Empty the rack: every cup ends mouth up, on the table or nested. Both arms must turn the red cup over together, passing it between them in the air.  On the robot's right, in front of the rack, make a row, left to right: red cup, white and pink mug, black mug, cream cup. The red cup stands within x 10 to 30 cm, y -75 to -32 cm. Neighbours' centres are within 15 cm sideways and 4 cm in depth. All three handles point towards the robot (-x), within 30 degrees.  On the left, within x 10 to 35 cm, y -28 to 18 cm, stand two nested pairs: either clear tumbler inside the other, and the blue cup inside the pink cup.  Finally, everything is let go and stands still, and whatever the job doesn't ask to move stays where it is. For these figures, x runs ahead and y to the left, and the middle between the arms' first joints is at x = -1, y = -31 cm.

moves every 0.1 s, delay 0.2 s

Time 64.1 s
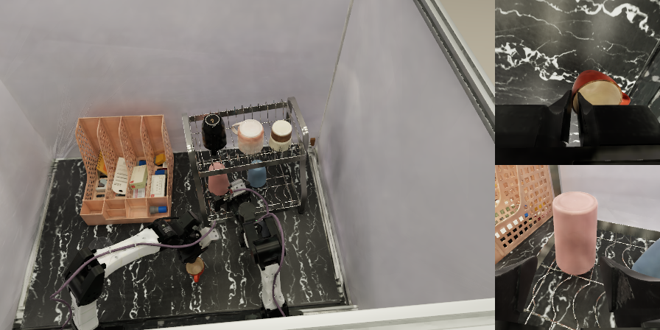C555 R477822448450494587587501550088 L454833381540591508537492408005

R504515506497502496500 L495516495499500504495
R504515506497502497500 L495517495499500504495
R504514505497502497500 L496516495499500503495
R504514504496502497500 L496513495499500503495
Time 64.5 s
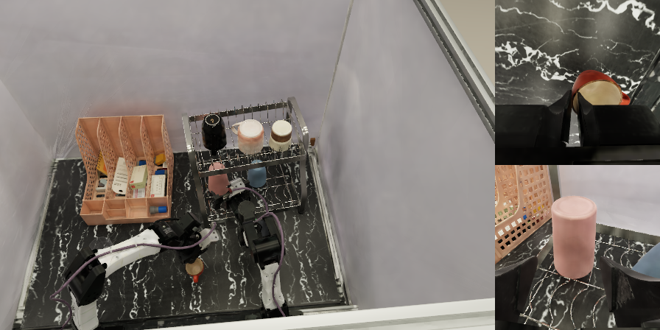C555 R477821449450494587587500550088 L453835381539592509537493407005

R504513503497502497500 L497509495498500503495
R504512503497502497500 L497506496499499503495
R504512503497502497500 L497506495498499503495
R504512503497502497500 L497504495
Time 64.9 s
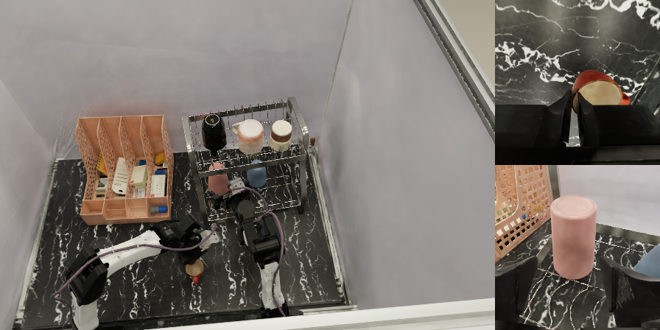C555 R476822450450494587587500550088 L453838381539592509537494407005

R504512502497502497500 L497504495
R504510502497502498500 L497504495
R503506501 L497504496
R502502501 L496503497
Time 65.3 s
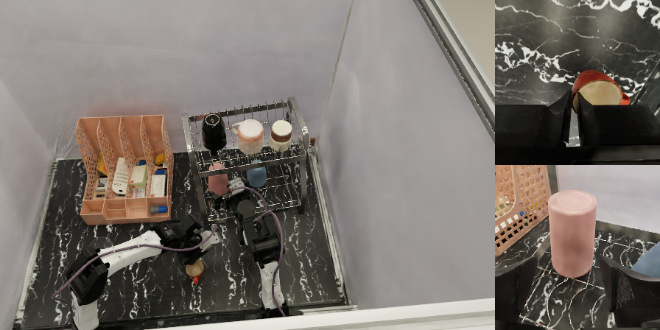C555 R477824450451496587587499549088 L453838381538592509536494407005

L496502497
L497501497
L497500498
L498500498
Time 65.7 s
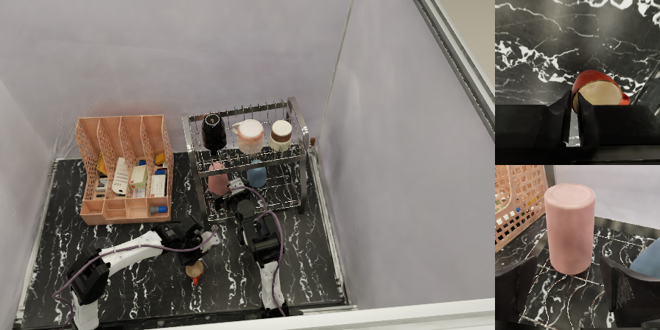C555 R477825451452498588588499548088 L453839380537593508537494407005

hold
hold
hold
R497501505 L501502500501501499495
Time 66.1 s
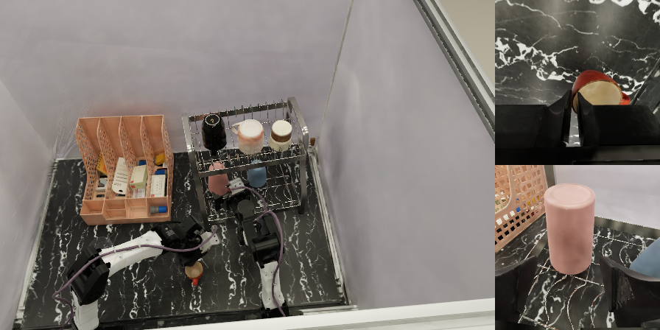C555 R477825451452498588588499548088 L452839380536593508537493408005

R494502510 L501504501
R490503517 L502506501501501498495
R488502521 L505505504503501496495
R485502522 L507506505503501496495
R484502520 L507506505503501496495
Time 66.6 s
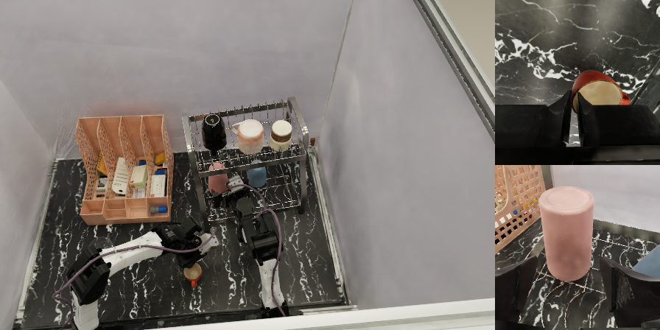C555 R476825455452497588588499548088 L451841379535594507538493408005

R487504514 L508503506503501496495
R489505512 L508503506503501496495
R491505510 L507503505502501497495
R491504509 L507503505502501497495
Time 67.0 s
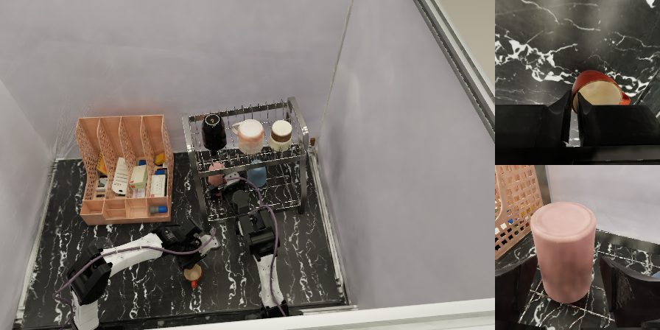C555 R473825462452496588588498548088 L451843379535593507538493408005

R491504507 L506503504502501497495
R491504506 L506504504502501497495
R492504506 L506504504502501498495
R492503506 L506503504502501497495
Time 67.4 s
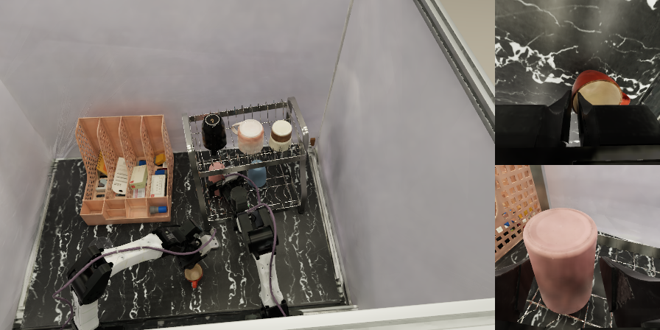C555 R471825465452496588588499548088 L451844379536593508537493408005

R492503504 L506503504502501497495
R494503502 L506502504502501497495
R495503500 L506501504
R495503499 L507499505502501498495
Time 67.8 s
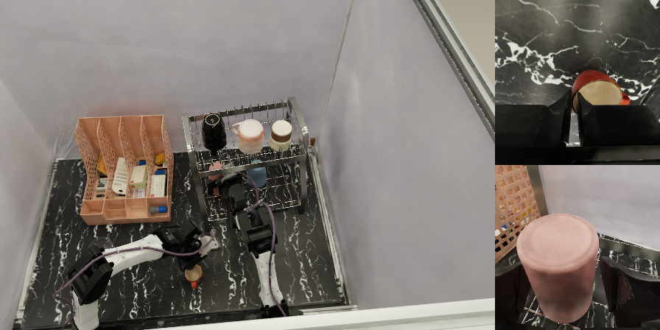C555 R470825467452497588588499548088 L451845379536593508537493408005

R496502498 L506499504502501498495
R496502498 L506499504
R496502498 L506499504
R496502498 L505499504
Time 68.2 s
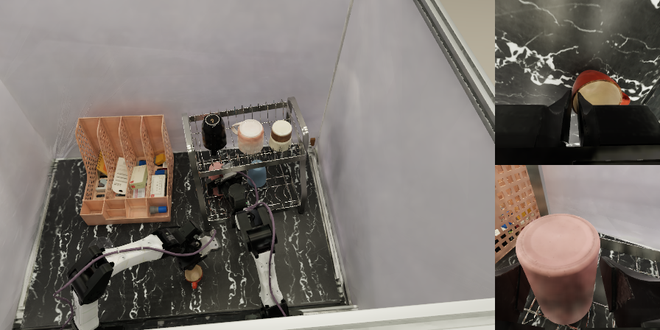C555 R470826468452497588588499548088 L451846379536593508537493408005

R498501499 L504499503
L503498502
L502498501
L502498501
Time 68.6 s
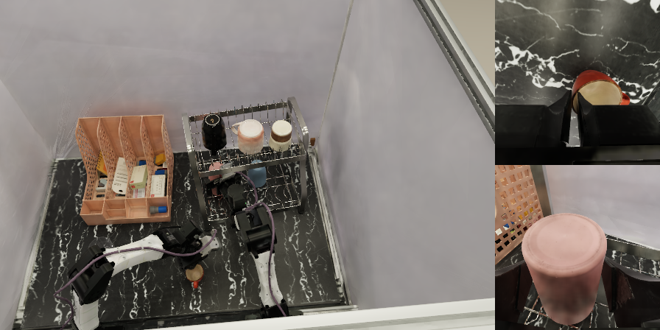C555 R468826467452498588588499548088 L452846380537592509537494407005

L502498501
L501498501
L501498501
L501498501
L501498501
L501498501
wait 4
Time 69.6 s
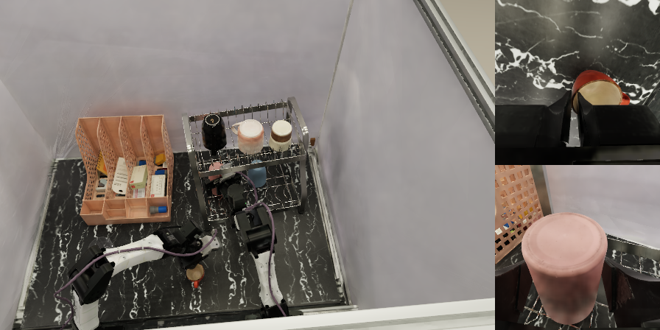C555 R468826467452498588588499548088 L453845380538592509537494407005

hold
R500500500501500500460 L500500500499500500529
R500500500501500500460 L499500500499500500529
R500500500501500500460 L499500500499500500525
R500499500501500500460 L497502498
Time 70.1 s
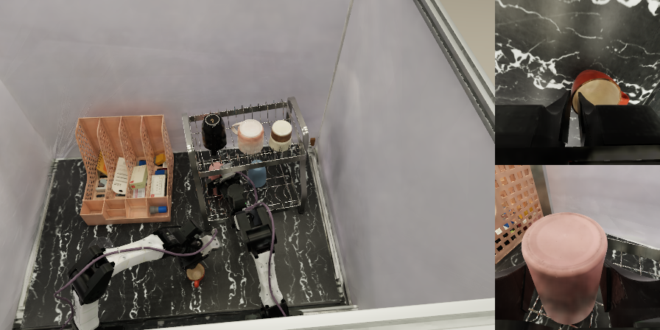C555 R468826467452498588588499548077 L453845380538592509537494407020

R500499500501500500460 L497502497
R500499500501500500460 L497502497
R501492500503500502490 L494489497
R502485500506500503490 L491476497
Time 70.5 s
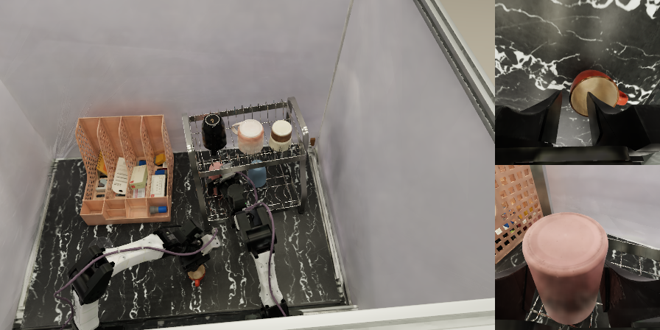C555 R468826467452498588588499548076 L453844380539592510537494407033

R505475496508500507490 L487459499502499497500
R508465492510499511490 L487442502505499491500
R511466484507499515490 L487442507510498484500
R514469477503498519490 L488450511513498479500
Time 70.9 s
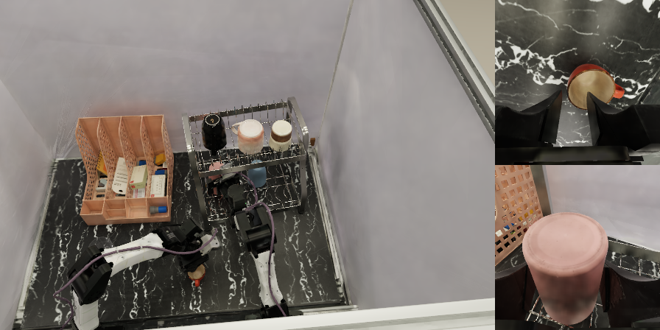C555 R468825467452495588588499548075 L452841379538592508536493407033

R518469470498498522490 L490468510514498478500
R519466465495497524490 L493481511514499477500
R519467461491497526490 L498482514516499476500
R519468460490496527490 L502475517518499474500
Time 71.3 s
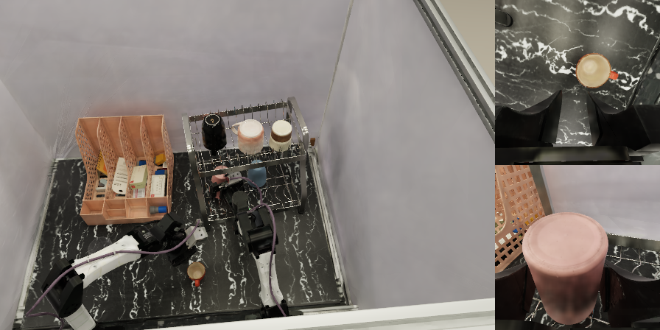C555 R472824461454491588588511547076 L447827381552583518538496408033

R518465459489496527490 L504468519519499473500
R518463459488495526490 L505464520520499472500
R517461458487495525490 L503464520520499472500
R516463458485494524490 L502465518520499472500
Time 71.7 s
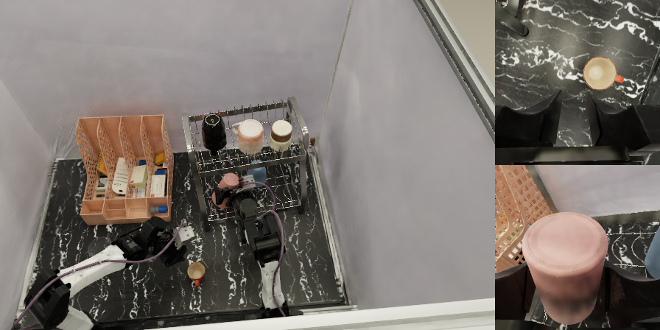C555 R479821450456494589583535543076 L445825384567569528539499408033

R511469457483494523490 L501464517520499471500
R507476456480493523490 L500461516520499471500
R499484455478493523490 L499459515520499470500
R493489455477493523490 L498456515521499470500
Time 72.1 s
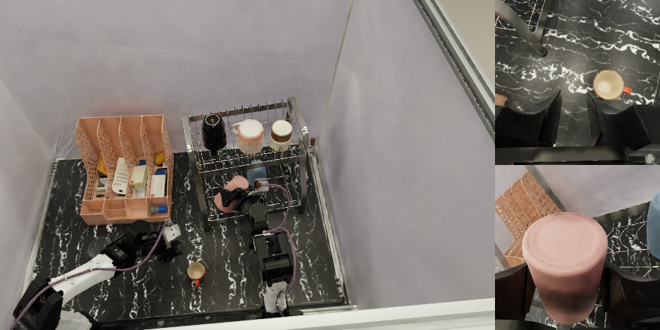C555 R484810439455495589572556540076 L443821388579549538541504409033

R487494458476494523490 L497454513521499470500
R482498460476494523490 L496453512521499470500
R476501463477495523490 L494453511521498471500
R472502464477495522490 L493456510520498472500
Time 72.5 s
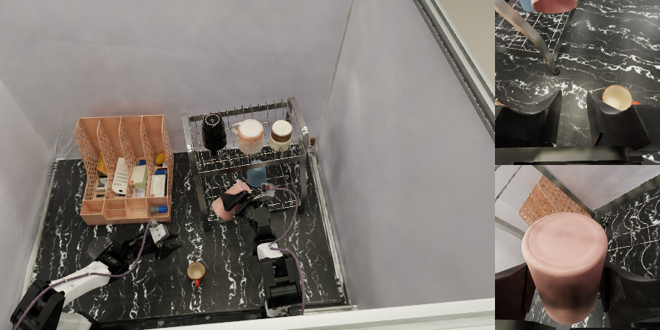C555 R484804429453500588558576531076 L441815392586524545544508411033

R469502466477497523490 L492461507518498474500
R470499469477499523490 L491462504517498476500
R480499478483501518490 L493466501514499481500
R483500482484501516490 L494470499511499485500
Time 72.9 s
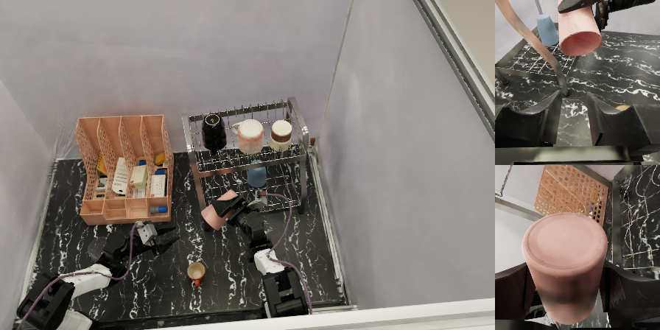C555 R474803419446507584540590518076 L440808396588498548548511413033

R487500485486502514490 L496476499508499488500
R485499484487502514490 L496483499506499491500
R485496484490501512490 L496490500503499493500
R490494487492502511490 L497493500502498494500
